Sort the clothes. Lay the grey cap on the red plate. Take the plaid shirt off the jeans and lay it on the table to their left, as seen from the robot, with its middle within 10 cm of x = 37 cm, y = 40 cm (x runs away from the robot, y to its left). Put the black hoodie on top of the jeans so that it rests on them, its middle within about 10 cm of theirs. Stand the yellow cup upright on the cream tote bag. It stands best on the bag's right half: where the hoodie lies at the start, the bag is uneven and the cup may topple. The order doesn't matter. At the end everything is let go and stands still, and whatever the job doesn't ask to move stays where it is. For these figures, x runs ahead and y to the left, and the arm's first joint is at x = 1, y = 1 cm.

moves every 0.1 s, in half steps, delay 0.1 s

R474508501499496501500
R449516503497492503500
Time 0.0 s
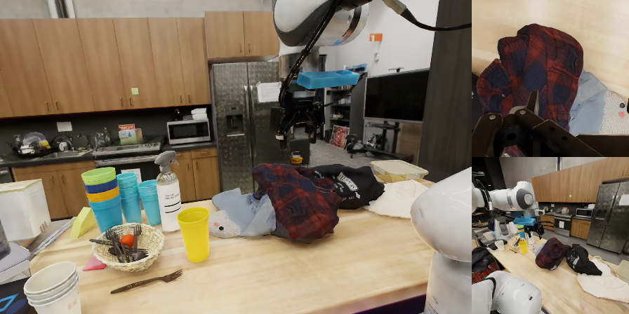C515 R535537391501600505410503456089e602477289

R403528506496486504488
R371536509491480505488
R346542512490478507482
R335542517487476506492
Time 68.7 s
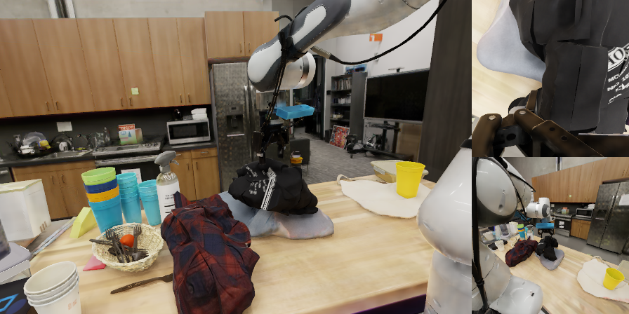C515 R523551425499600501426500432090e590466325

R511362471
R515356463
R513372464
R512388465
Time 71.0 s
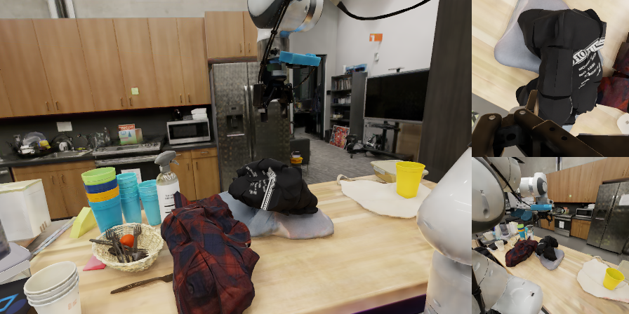C515 R525523419500600500426499432089e592466320

hold
hold
hold
hold
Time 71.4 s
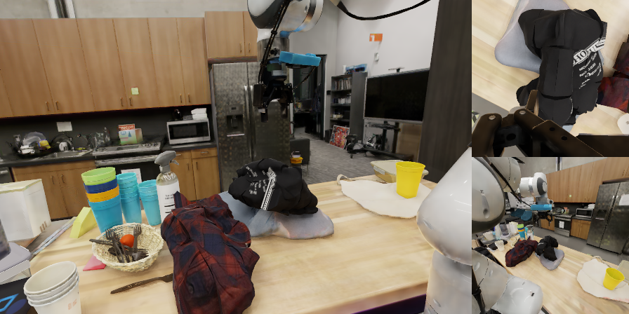C515 R526523419500600500426500432089e592466320

hold
hold
hold
hold
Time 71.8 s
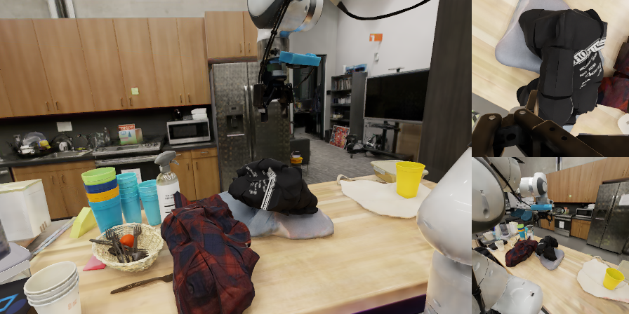C515 R526523419500600500426500432089e592466320

hold
hold
hold
hold
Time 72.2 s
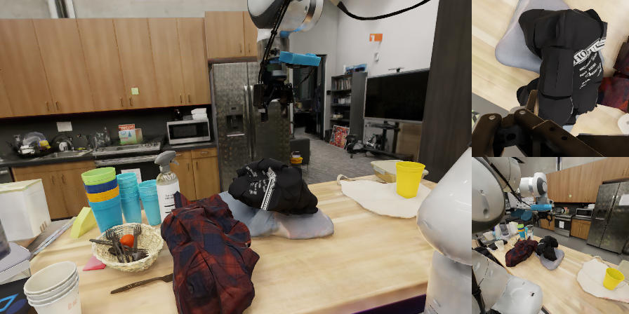C515 R526523419500600500426500432089e592466320

done
